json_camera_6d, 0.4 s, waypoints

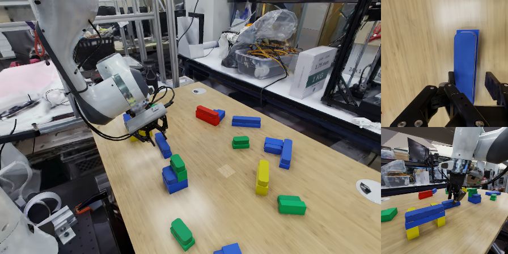R -124 50 765, 33 72 61, -86 50 -13, 46. Camera 508, -5 -83 -56
{"arm": {"position": [-0.124, 0.050, 0.765], "rotation": [0.401, 0.483, -0.778, -0.856, 0.501, -0.130], "gripper": 0.046}}

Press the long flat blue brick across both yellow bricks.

{"arm": {"position": [-0.117, 0.033, 0.751], "rotation": [0.429, 0.487, -0.760, -0.897, 0.324, -0.299], "gripper": 0.047}}
